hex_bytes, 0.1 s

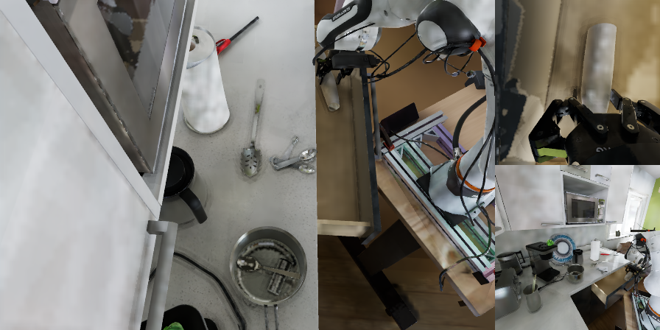R 286 1096 872, -12 98 -16, -98 -14 -13, 64. Camera 948, -1 90 44, 100 1 0

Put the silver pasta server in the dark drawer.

800800800800800800437
